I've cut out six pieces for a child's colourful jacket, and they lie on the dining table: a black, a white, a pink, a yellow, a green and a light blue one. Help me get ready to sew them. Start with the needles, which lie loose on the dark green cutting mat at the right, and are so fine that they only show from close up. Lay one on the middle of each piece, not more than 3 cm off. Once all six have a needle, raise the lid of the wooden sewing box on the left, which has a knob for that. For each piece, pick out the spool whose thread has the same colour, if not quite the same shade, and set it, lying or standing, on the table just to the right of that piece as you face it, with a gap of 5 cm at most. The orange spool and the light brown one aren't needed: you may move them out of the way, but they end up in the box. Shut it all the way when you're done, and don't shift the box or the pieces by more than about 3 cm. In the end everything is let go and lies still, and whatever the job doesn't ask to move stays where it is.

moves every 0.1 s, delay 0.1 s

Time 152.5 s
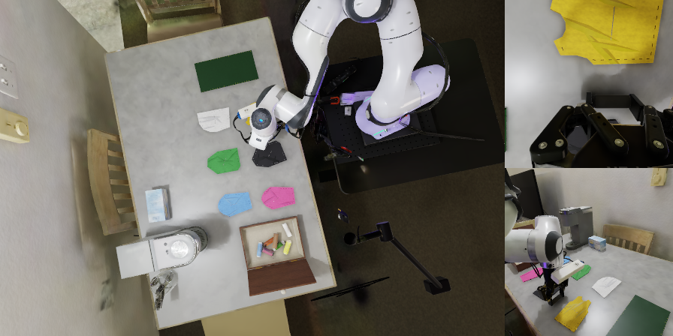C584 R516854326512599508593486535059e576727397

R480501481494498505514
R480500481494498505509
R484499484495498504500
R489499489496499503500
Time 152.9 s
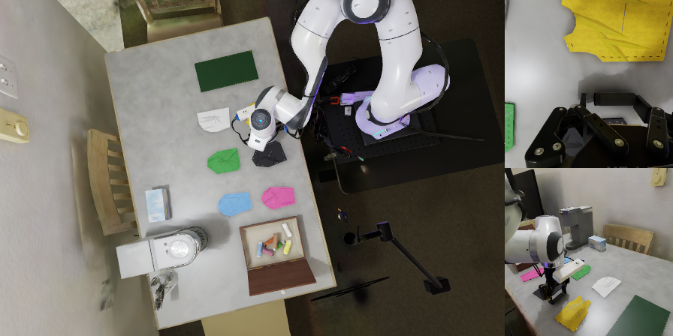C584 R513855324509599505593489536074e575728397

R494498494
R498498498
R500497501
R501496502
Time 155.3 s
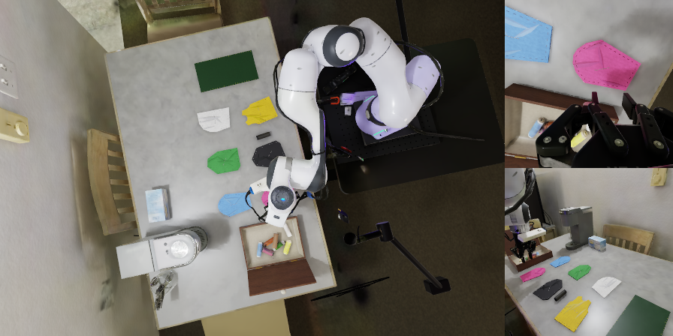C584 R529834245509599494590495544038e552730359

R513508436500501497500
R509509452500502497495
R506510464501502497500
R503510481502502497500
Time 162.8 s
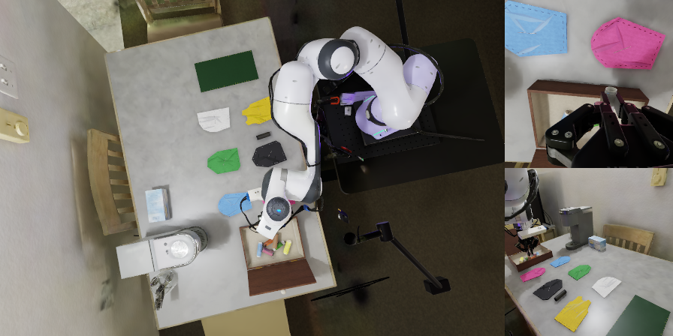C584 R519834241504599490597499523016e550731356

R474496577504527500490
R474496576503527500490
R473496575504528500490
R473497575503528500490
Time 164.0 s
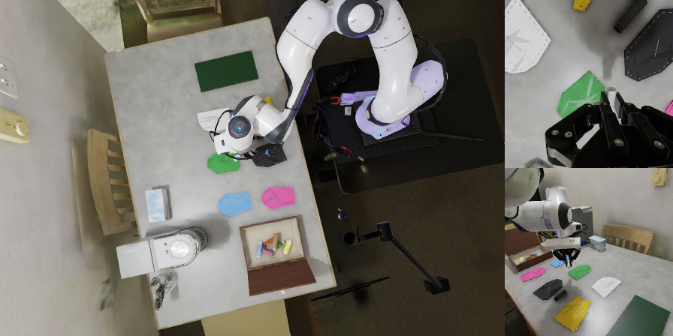C584 R484834304497600493582499443016e566724385

R468496570502529500490
R467496571501529500490
R466496570501529500490
R466496570501528501490
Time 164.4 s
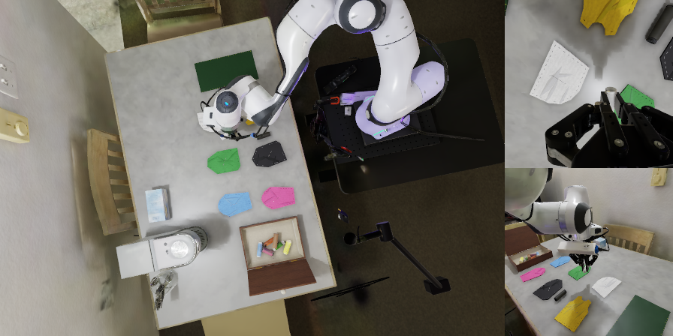C584 R473835325494600495563500422016e569725388

R466497568500528501490
R467500567499530501490
R467504566498532501490
R473522553498525500490
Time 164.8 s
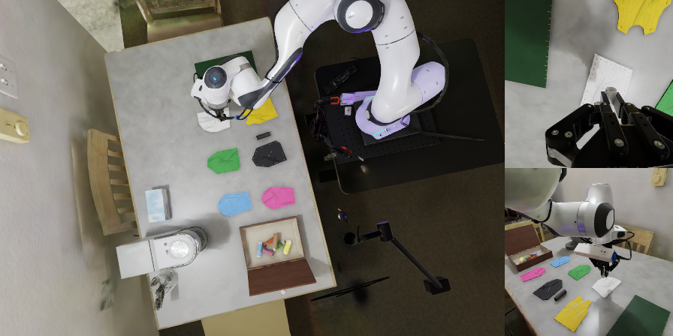C584 R461835346491600498538501408016e569726390

R478540539498517499490
R487551518498509499490
R492554504498505499490
R495544497499503500490
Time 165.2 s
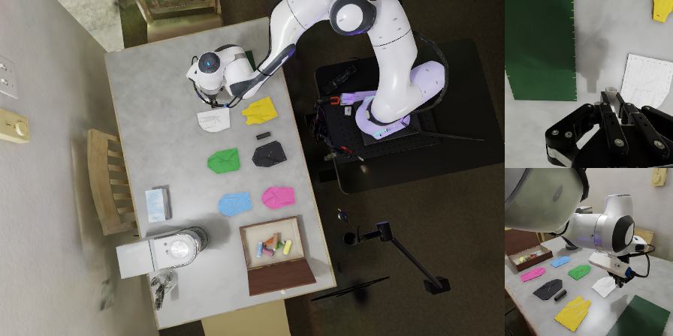C584 R455844359490600498522501402016e567732391

R497532498
R497517500
R498507502
R499502503
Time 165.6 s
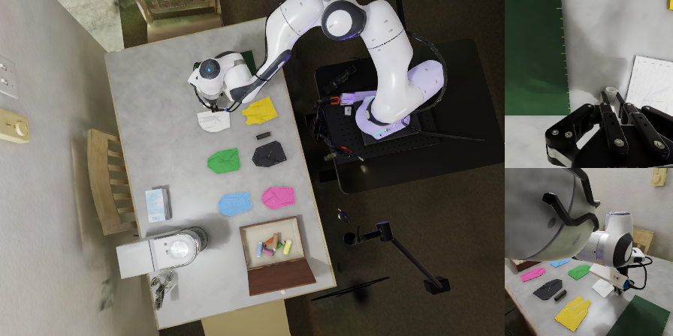C584 R455854358491600497521499402016e564738391

R499501503
R500501503
R501502502
R501502502
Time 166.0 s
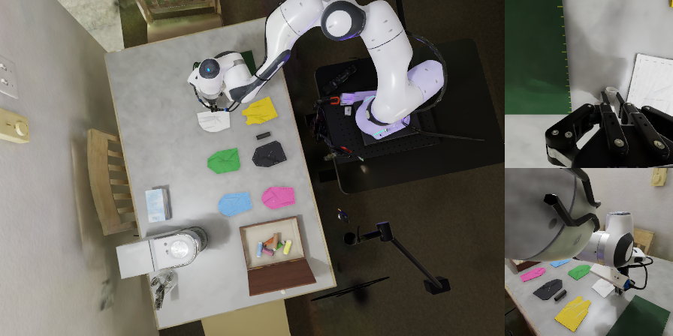C584 R454854358490599497520499402016e564739391

R501501502
R501501502
R501501502
R501501502501500499514
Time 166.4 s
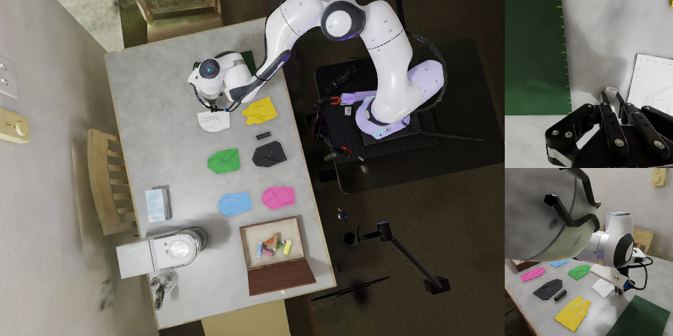C584 R454854358490599497520499402015e564739390

R501501502501500499514
R501501502500500499514
R501499501500500500506
R501497499
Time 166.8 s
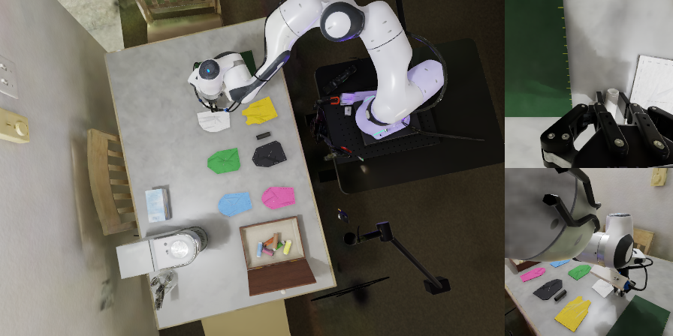C584 R454855359491600498520500402029e563739390

R501497499
R502497499
R502497499
R502497499
R502497499
R502498499
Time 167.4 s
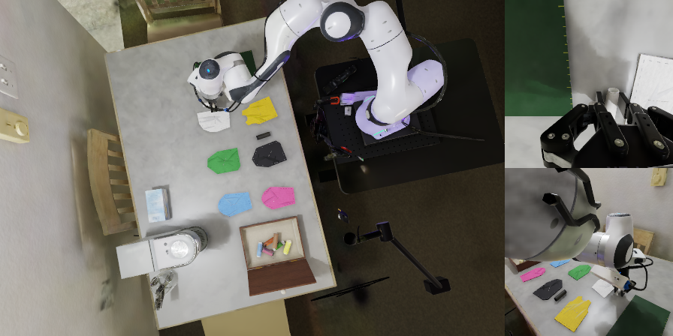C584 R454855359490600498520500402029e563739390

R502487499
R503476498
R506458491
R511444486
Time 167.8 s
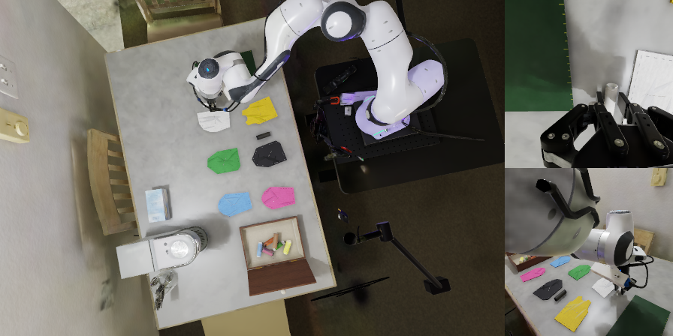C584 R453851358489599498519500402029e564737390

R522451467502491497500
R530463451503484496500
R537481437504480496500
R539494432503478496500
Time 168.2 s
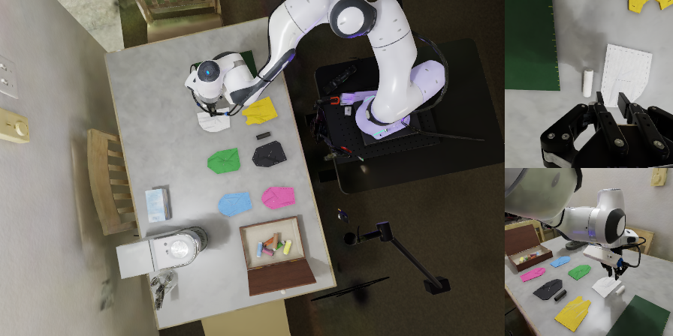C584 R457836344490599497529500404029e566728387

R537500432504478497500
R533501433504478498500
R530500434504478499500
R527498435504477499500
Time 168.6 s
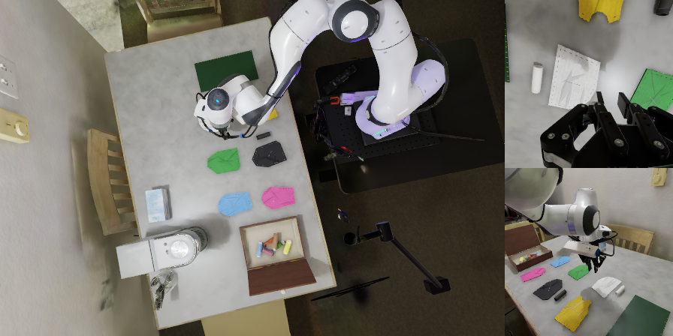C584 R467837323493600496545499411029e565725383

R526498435505477500505
R524497435505477500505
R524497435505477500505
R523496434504478500500
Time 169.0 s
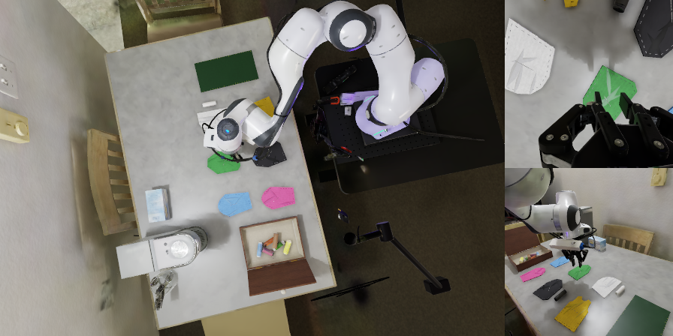C584 R477838301496600496562500422035e560724375

R522496434504478500500
R521497433503478500500
R520498432503477500500
R518499431502477500500
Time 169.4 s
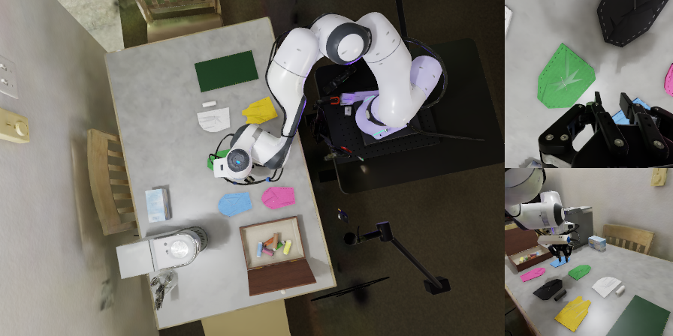C584 R486838279497600498577501436035e556724365

R516500429502478500500
R515501427501478499500
R515502425500478499500
R515503424500478498500
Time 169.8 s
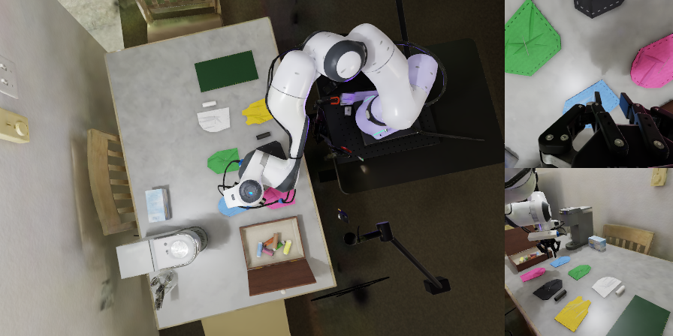C584 R496838257497600500588502453035e552725352

R515504424500478498505
R515505424500479498505
R513508429500479497500
R511512435500479497500
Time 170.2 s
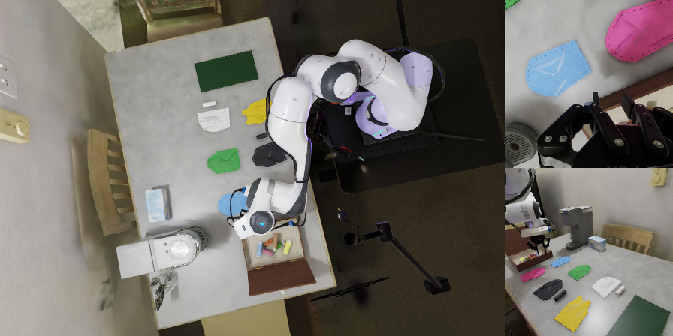C584 R504837235498600500596502472040e549730338

R504518452500485497500
R498523468500491498500
R492522484500495498500
R489517495500497499500
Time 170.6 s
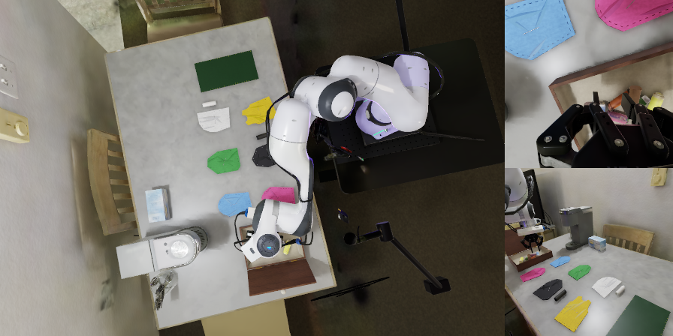C584 R510840220499600500599501485040e548735327

R488512499
R488508500
R490506500
R491506500
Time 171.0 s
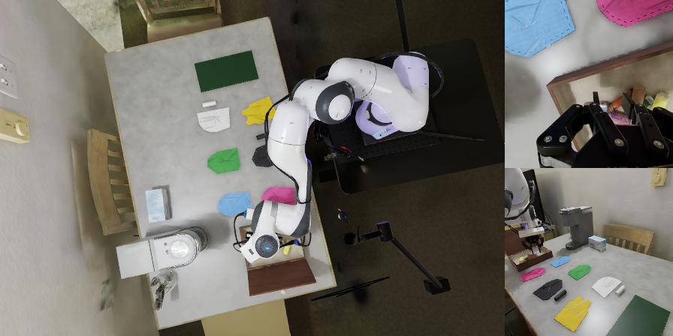C584 R509842219500600499599500486040e547738326

R493506499
R496505498
R499503498
R501500498
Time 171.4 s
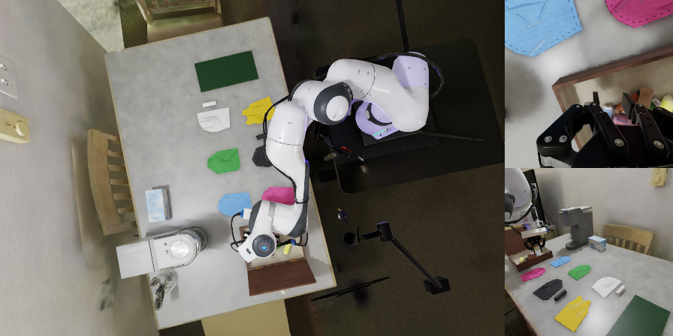C584 R506844219500600500599500487040e547740326

R501498498
R501496499
R501497500
R501498501
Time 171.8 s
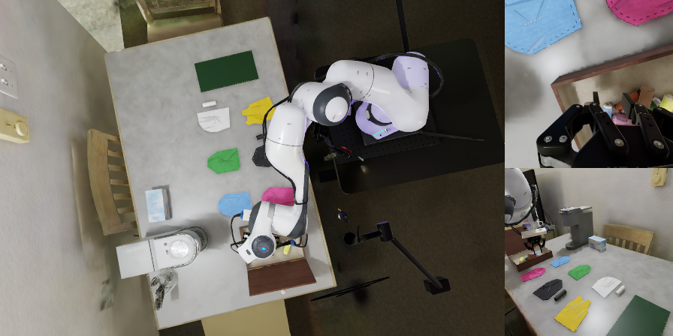C584 R507844219500600500599500488040e547741325

hold
R500500502
R500500502
R500500502
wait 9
R501505501
R501511501
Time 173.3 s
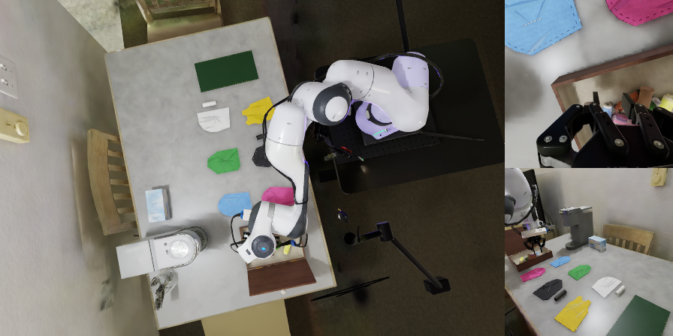C584 R507844219500600500599500488040e547741326

R500516500
R500521499
R500521497
R500521494
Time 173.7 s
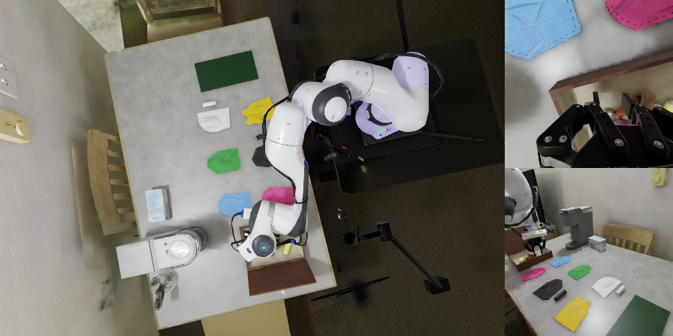C584 R507847221500600501599500488040e546742326

R499518492
R499516491
R498513491
R498510490
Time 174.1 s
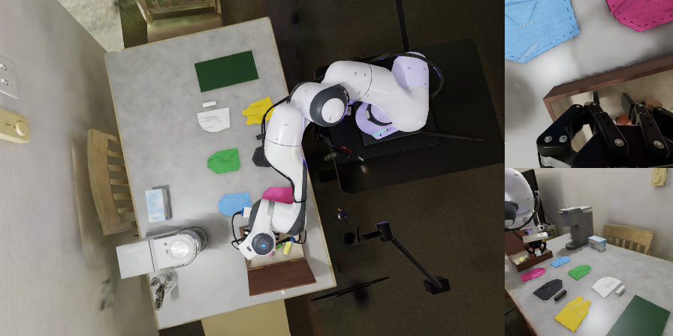C584 R507851221501600501599499489040e546744326

R497508488
R497506486
R496505482
R495505478
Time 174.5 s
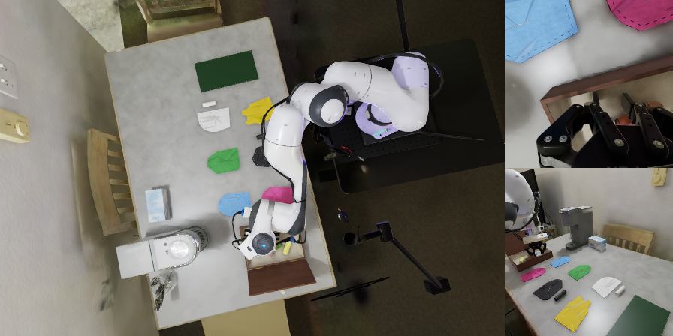C584 R508852221501600501599499489040e546744325

R494506476
R494506475
R494507476
R494507476
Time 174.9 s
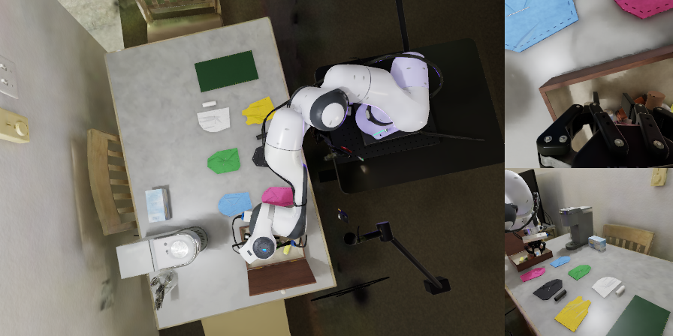C584 R507851217500600500599500489040e546745323

R494507478
R494507478
R495507481
R496506484
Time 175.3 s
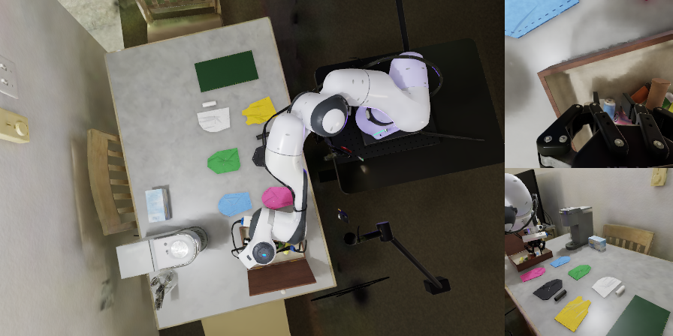C584 R507851212499600499599500488040e547747319

R497506488
R497506492
R497506494501501499492
R498506495501501499492
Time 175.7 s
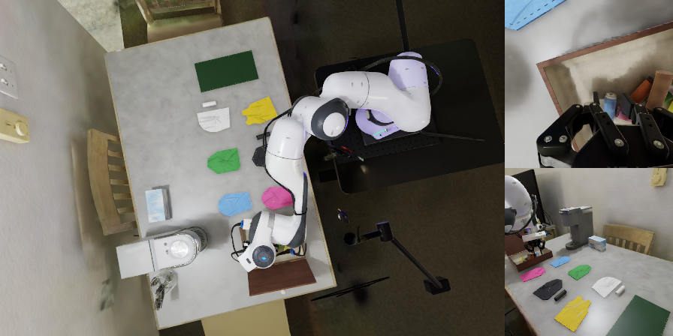C584 R506852210499600499599501488039e547748316

R499506495501500499485
R500504496500500498491
R500502497500500499470
R500500499500500499477
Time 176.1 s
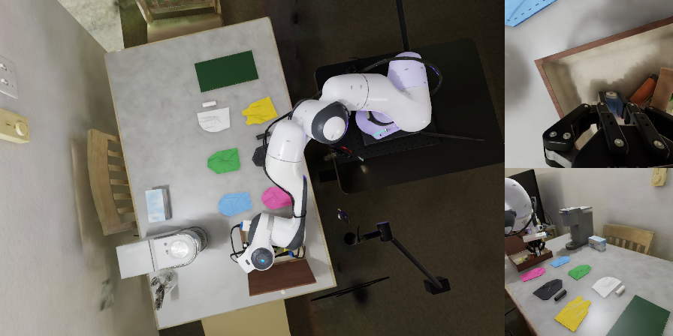C584 R506853209500600500599500487021e548750314

R500499501500500500480
R500499501500500500482
R501499501500500500482
R501499501500500500482
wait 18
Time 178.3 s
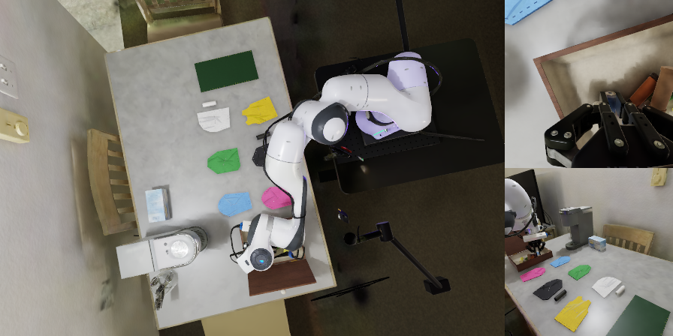C584 R506853208500600500599500487018e548750314

hold
hold
hold
R500490500
R500480500
